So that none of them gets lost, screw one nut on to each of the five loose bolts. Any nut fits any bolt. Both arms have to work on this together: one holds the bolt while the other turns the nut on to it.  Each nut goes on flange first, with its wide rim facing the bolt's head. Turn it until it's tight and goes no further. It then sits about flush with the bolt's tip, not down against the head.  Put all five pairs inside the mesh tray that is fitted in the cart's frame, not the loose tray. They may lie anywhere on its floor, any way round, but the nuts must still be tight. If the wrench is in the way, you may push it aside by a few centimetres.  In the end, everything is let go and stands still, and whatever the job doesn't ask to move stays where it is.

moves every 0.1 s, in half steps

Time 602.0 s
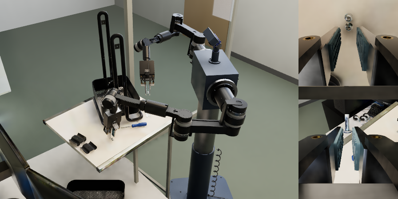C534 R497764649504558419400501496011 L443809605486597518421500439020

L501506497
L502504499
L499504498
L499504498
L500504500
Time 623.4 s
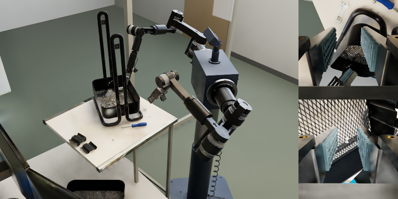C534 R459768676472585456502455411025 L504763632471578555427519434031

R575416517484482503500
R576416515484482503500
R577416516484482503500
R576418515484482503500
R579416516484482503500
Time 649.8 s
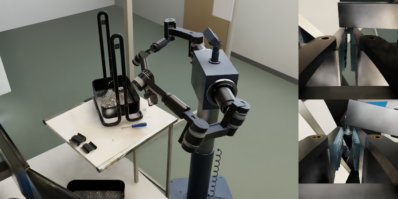C534 R501775635515550415510414451011 L509773638511585551485450585004

R500500500500500500490
R500500500500500500490
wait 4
L500500500500500500518
L500500500500500500518
L500500500500500500516
L502500499500500500505
hold
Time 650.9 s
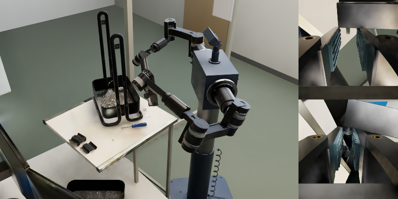C534 R501775635515550415510414451011 L509773638510585552485450585020

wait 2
L497476484
L494450467
L495464478496460476500
L498492496492420451500
L500500500489412446500
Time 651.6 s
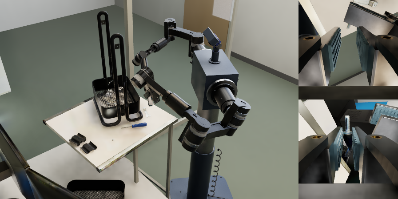C534 R501775635515550415510414451011 L507766634510585552442463572020

L500500500489412446500
L500500500489412446500
L500500500490412448500
L500500500490412448500
L500500500489412446500
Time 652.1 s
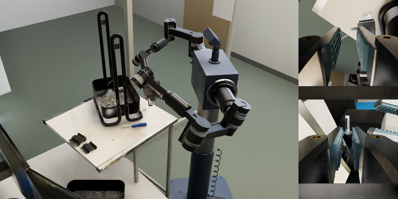C534 R501775635515550415510414451011 L507766634510585552401513497020

L500502500493452470500
L500500500498492496500
hold
hold
hold
R492480527506508499490
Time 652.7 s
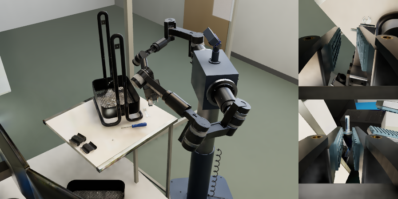C534 R501774636514551415509414450011 L507766634510585552403521485020

R482460554510516498490
R478450564512518501490
R477450567513518501490
R484470538511534465490
R495492509506554430490
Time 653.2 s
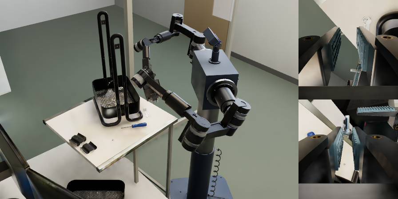C534 R497764649504558419476421443011 L507766634510585552403521485020

R500500500504558420490
R500500500504556420490
R498500501504556420490
R500500500504558420490
R500500500505558421490
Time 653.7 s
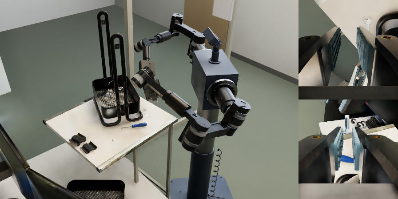C534 R497764649504558418406474477011 L507766634510585552403521485020

R500500500505556421490
R500500500501530458490
R500500500499504494490
hold
hold
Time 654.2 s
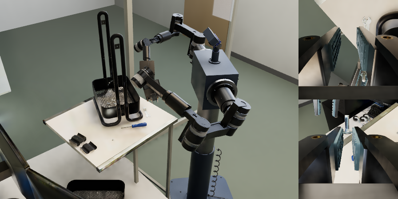C534 R497764649504558418400500495011 L507766634510585552403521485020

L493504499
L467512495497492499500
L434522490494482501500
L408532486489476500500
L389544481487470499500
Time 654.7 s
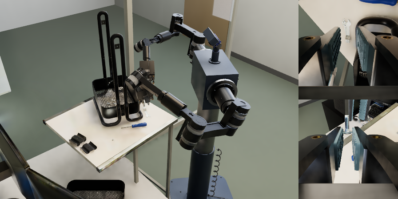C534 R497764649504558418400500495011 L491772632502588547407519469020

L377556473484464498500
L374566462484462498500
L377574454481460497500
L389578446479458496500
L407578443479460496500
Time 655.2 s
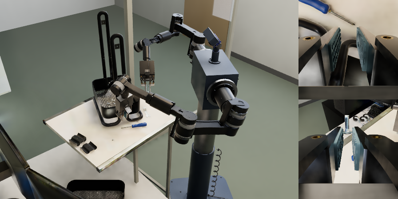C534 R497764649504558418400500495011 L458790619489595530426512434020

L421578441479462496500
L439576440481464497500
L455566443481468497500
L469554448483474496500
L482540464488480499500
